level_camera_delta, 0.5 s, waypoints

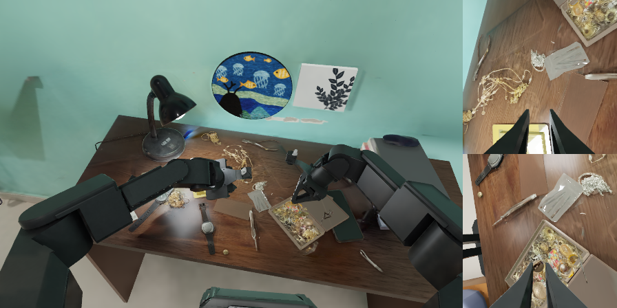R 202 726 463, -51 85 -14, 36 36 86, 13. L 25 725 509, 52 76 39, 9 41 -91, 21. Camera 811, 2 76 65, 100 -3 0

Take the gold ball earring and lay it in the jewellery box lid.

R559517529512498464495 L479513550480468515499
